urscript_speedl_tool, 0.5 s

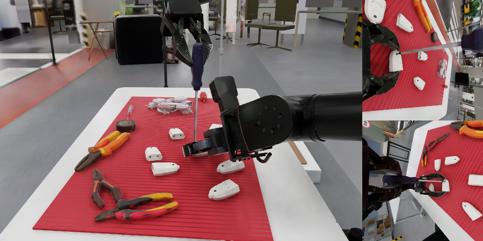R 36 148 757, 23 70 -68, 95 0 32, 26. L 49 380 774, -33 54 78, 92 0 39, 61. Camera 395, 0 36 93, 100 0 0

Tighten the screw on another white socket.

speedl(in_tool([0.009, 0.004, 0.009, 0.00, 0.00, 0.00]), a=5) # right
rq_move(255) # right
speedl(in_tool([0.000, 0.000, 0.000, 0.00, 0.00, 0.00]), a=5) # left
rq_move(120) # left
